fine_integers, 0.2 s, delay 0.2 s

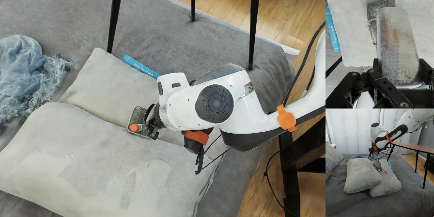R 771 152 -64, 38 -31 -87, 41 90 -14, 61. Camera 716 499 682, 3 -45 -89, -100 -8 0
77106,15241,-6416,5181,26219,-3304,6119

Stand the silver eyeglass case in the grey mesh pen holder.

81557,16470,-8019,1880,25521,-5848,2115
